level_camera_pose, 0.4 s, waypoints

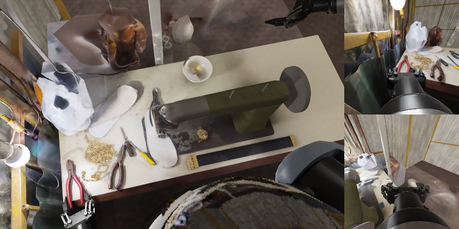R 309 642 598, -71 59 38, 45 -3 89, 103. L -328 912 59, -42 45 79, 89 0 47, 61. Camera 927, 0 93 36, 100 0 0
R577661400429559538545497589103 L418728265458545579589500547061

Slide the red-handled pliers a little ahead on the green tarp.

L418730266458545579588500547043
